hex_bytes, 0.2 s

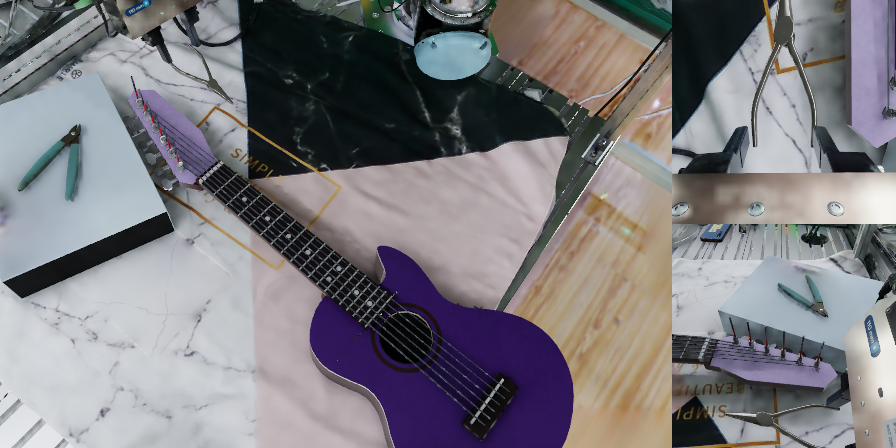R -201 670 650, 22 95 -22, -71 0 -71, 48. Camera 758, 5 88 47, 100 -6 0

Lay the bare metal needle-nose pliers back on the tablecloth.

8028057FB800800800C72
